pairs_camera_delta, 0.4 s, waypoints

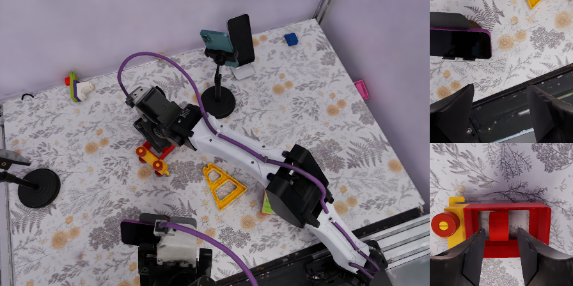R -158 -13 780, -52 1 85, 63 -67 39, 40. L -67 234 529, 4 -29 96, 100 7 -2, 61. Camera 782, 0 -35 -94

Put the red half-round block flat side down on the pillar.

R: position x=-4 y=+12 z=+21 rotation rx=+0.2 ry=-0.3 rz=+0.1 | L: position x=+0 y=+0 z=+0 grip=-1
